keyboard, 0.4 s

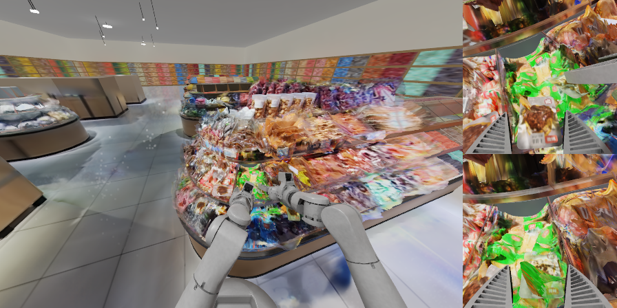R 202 546 512, -17 57 80, 98 15 10, 78. L 75 547 465, 18 56 81, 91 21 -35, 77. Base. Camera 1551, 0 55 84, 100 -1 0

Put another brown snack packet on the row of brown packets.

R> a2 f13 w15 q1 z2 L> d5 f11 w11 z3
